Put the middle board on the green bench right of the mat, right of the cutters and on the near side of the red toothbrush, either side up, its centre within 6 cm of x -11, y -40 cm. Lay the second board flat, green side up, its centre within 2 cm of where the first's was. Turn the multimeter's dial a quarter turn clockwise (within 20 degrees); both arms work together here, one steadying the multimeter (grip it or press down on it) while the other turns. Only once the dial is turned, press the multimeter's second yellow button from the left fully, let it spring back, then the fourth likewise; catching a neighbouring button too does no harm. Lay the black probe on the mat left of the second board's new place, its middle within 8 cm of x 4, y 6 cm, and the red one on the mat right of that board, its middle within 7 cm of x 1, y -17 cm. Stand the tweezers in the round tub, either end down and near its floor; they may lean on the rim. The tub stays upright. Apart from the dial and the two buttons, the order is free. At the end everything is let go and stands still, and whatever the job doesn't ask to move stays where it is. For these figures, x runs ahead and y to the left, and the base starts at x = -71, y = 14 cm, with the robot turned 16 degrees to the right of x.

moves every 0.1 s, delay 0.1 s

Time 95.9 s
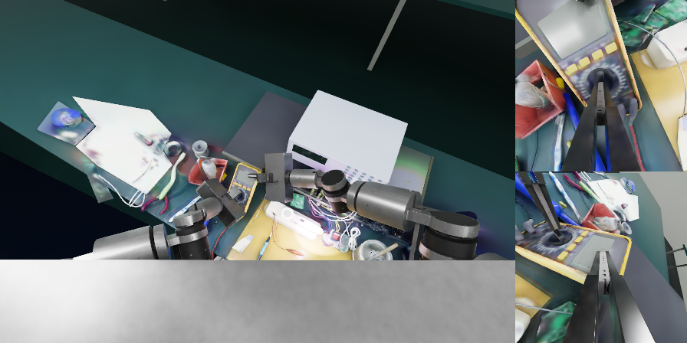C562 R498685340426558534496446584000e595613275 L487695326529580552566523428000e410629254 E500561

Le505502491
hold
hold
hold
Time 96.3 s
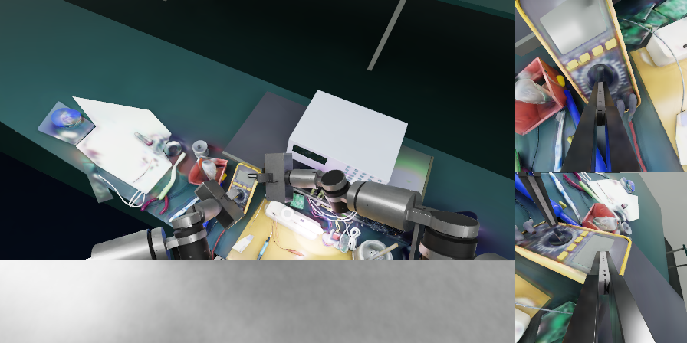C562 R498685340426558534496446584000e595613275 L486695326529580552566523428000e411629252 E500561

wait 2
L501498505499496498500e504499503
L504495517496486494500e513495510
L507491526495479490500e520492515
L507491521497483492500e516493512
L503496508499494497500e507497505
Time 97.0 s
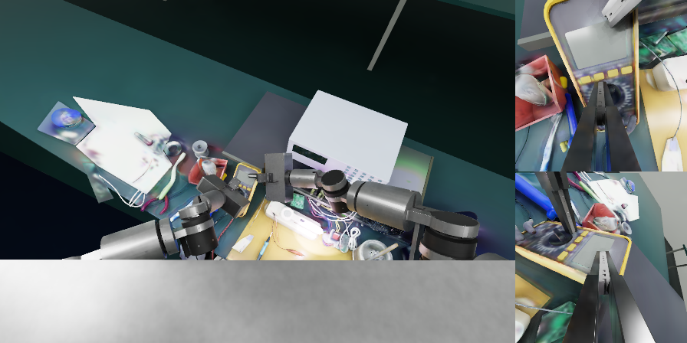C562 R498685340426558534496446584000e595613275 L488692333526580554582512443000e416628255 E500561

L501499502
hold
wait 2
L500502501
L500502501
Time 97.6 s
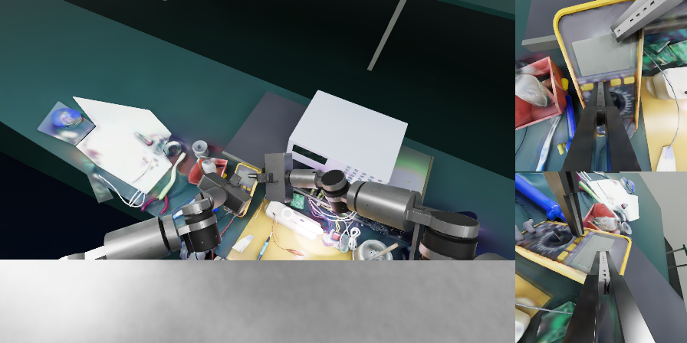C562 R498685340426558534496446584000e595613275 L489692334525580555584510446000e417627256 E500561

L500502501
L500502501
L501502501e505501495
L501502501e506501494
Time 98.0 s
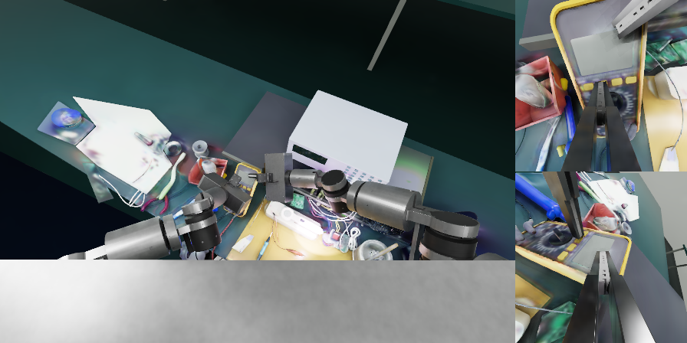C562 R498685340426558534496446584000e595613275 L489692335525580555583510446000e417627257 E500561

hold
L500501501
L501502501
L501502501
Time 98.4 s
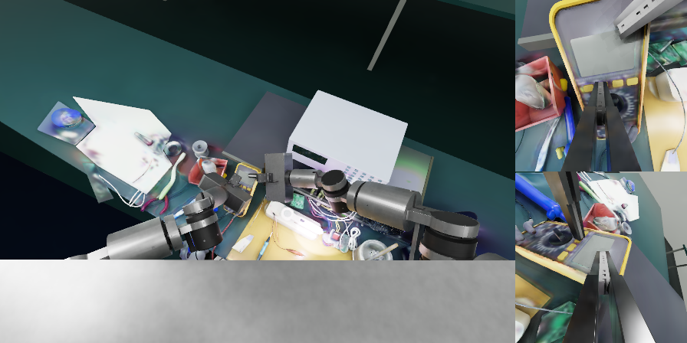C562 R498685340426558534496446584000e595613275 L489693335525580554584510446000e419627255 E500561

L501502502
L501502502
hold
L500501501
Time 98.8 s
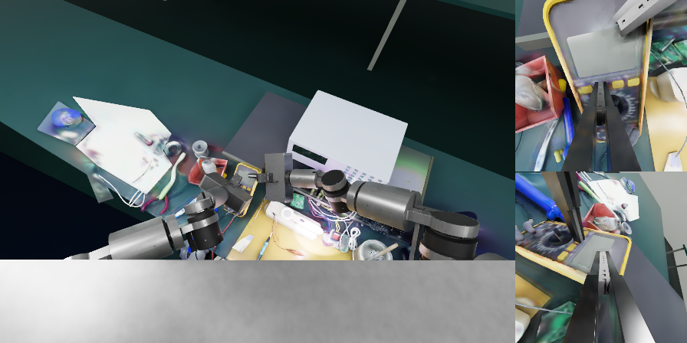C562 R498685340426558534496446584000e595613275 L489694335525580554583510446000e419627256 E500561

L500502501
L500500500
L500500500
hold
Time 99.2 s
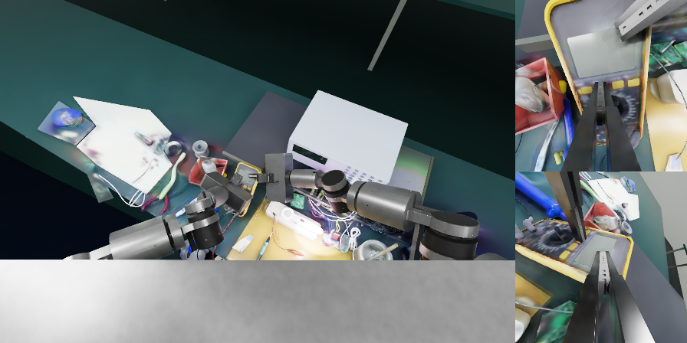C562 R498685341427559534496446584000e595614275 L490694336526580555583510446000e420626256 E500561

hold
L499496497
L498492495
L498496496
hold
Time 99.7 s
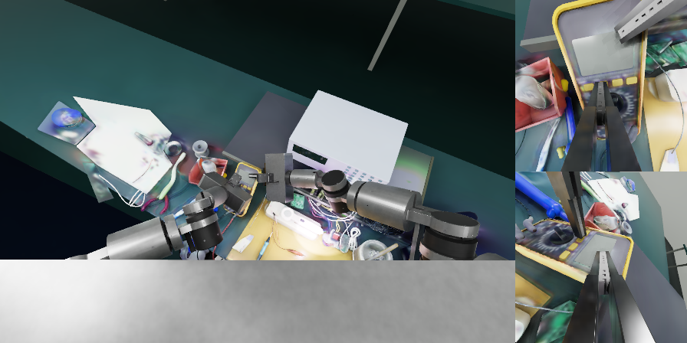C562 R498685341427559534496446584000e595614275 L489692335525580555584510446000e419627255 E500561

hold
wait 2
L505500498498497496500e502500498
L515499492494489488500e508500493
L522498489491483483500e513500490
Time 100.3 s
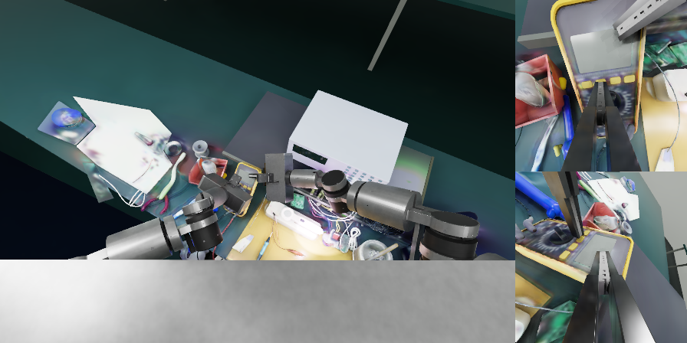C562 R498685341427559534496446584000e595614275 L490692334527580554586505450000e419627254 E500561

L518498491493487486500e511500491
L508499496497495494500e504500496
hold
hold
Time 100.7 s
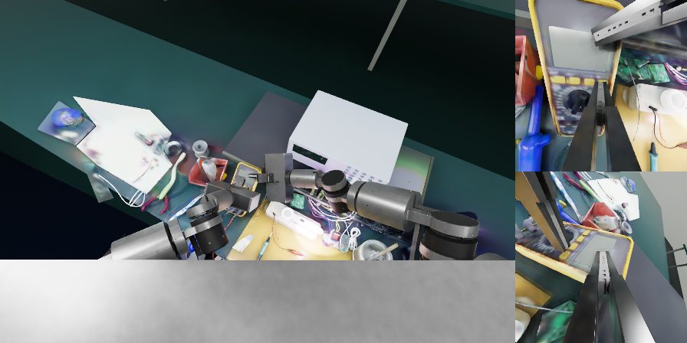C562 R498685341427559534496446584000e595614275 L496691331532580552592487463000e423627252 E500561

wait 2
L500501500
L500502501
L501502501
L501502501
L501502502e497499508
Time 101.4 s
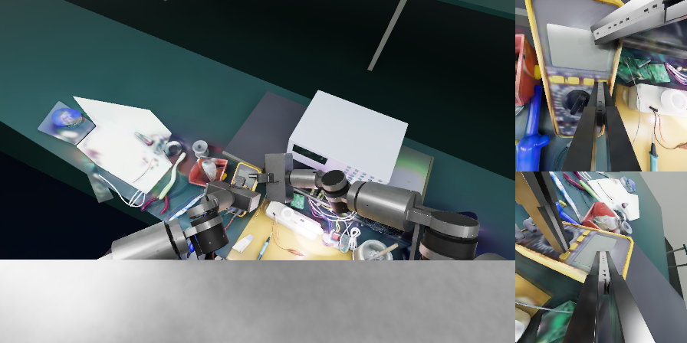C562 R498685341427559534496446584000e595614275 L496692331532580551592487463000e423627252 E500561

L501502502e497498508
L500502501
L501502501
L501502501
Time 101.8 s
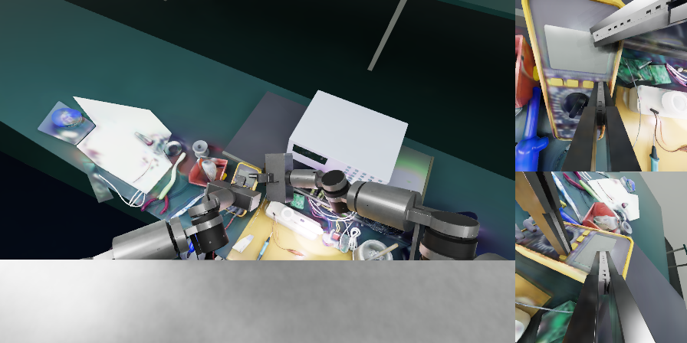C562 R498685341427559534496446584000e595614275 L497693332532580552592487464000e422626254 E500561

L501502501
L500502501
L500502502
L501502501
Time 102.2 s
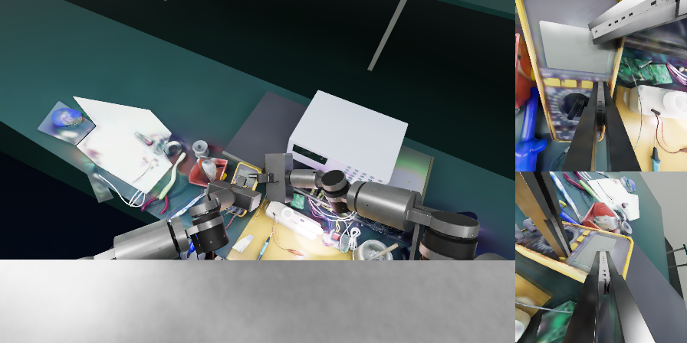C562 R498685341427559534496446584000e595614275 L497694332532580551592487463000e423626254 E500561

L501502501
L501502501
L500500500
L500500500
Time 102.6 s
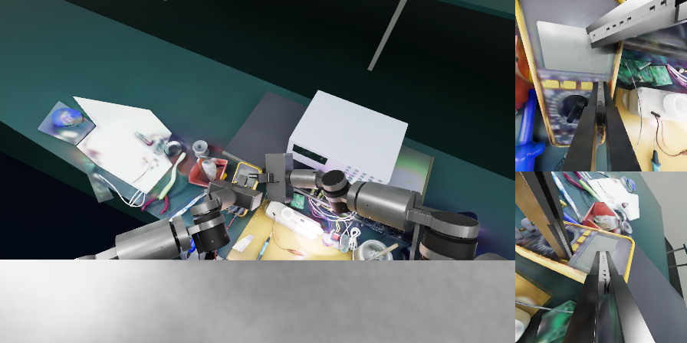C562 R498686341427559534496446584000e595614274 L498694333532579552592487463000e423626255 E500561

hold
hold
hold
hold
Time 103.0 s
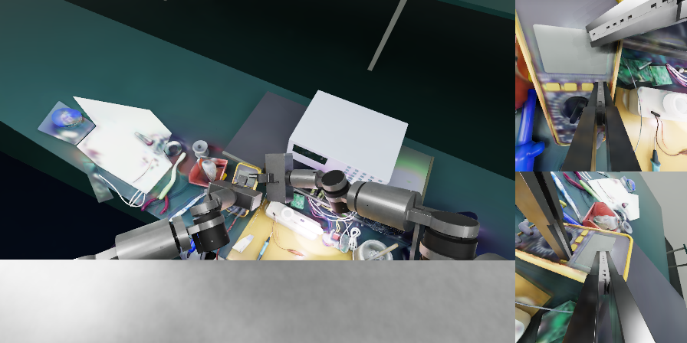C562 R498686341427559534496446584000e595614274 L498694332532579552592487463000e423626255 E500561

L498495497
L497491494
L497493495
R507491498500500500514 L495488491500500500514
R513481495500500500514 L492481487500500500514
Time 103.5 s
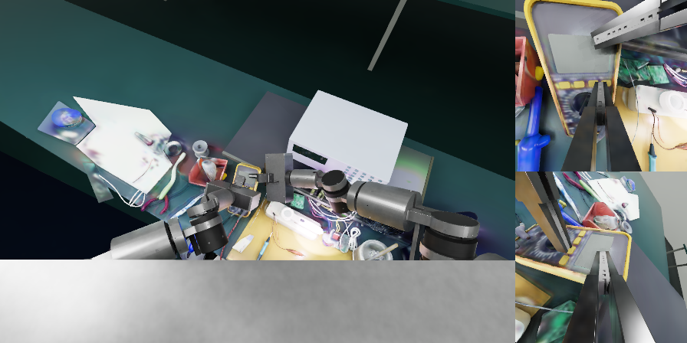C562 R499685340427559534497447585005e597613276 L496690331532579552592487464004e421627253 E500561

R519479497501500499518 L490480485500500500519
R519479497501500499514 L491479485500500500514
R511488499 L496488491
R504498502 L498498497
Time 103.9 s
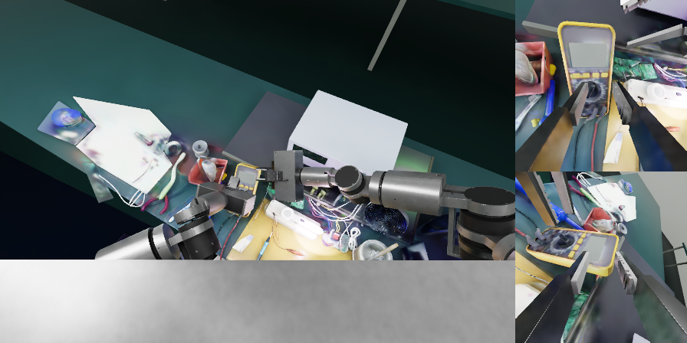C562 R505677338427559535497447585028e611607284 L493682325532579552592487464028e418629248 E500561

hold
hold
hold
hold
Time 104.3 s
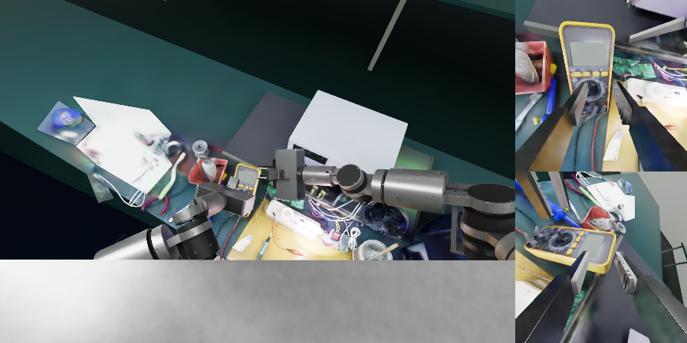C562 R506676339427559535497446584028e612606285 L493681325532579552592487464028e417629248 E500561

hold
hold
hold
hold
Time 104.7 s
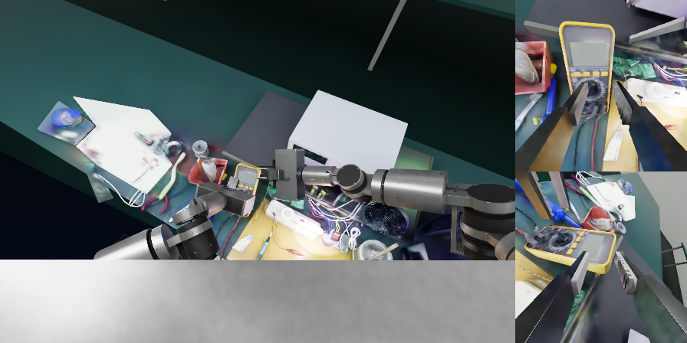C562 R505676339427559535497446584028e612606285 L492681325532579552592487464028e417629248 E500561

hold
hold
hold
hold
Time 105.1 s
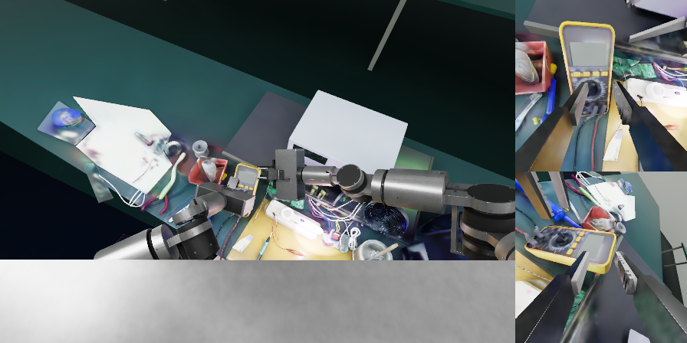C562 R505676339427559535497446584028e612606285 L492681325532579552592487464028e417629248 E500561

hold
hold
